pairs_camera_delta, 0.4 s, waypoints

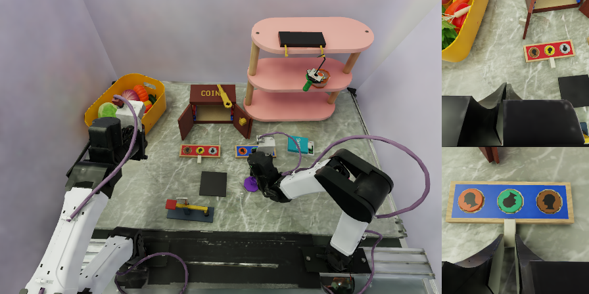R 137 52 953, -3 -49 87, 100 -3 1, 14. L -227 -15 742, 15 -43 89, 99 14 -10, 0. Camera 846, 1 -55 -83

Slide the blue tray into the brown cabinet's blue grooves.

R: position x=-18 y=-19 z=-33 rotation rx=-0.3 ry=+0.5 rz=-0.1 grip=-14 | L: position x=+0 y=+0 z=+0 rotation rx=+0.0 ry=+0.0 rz=+0.1
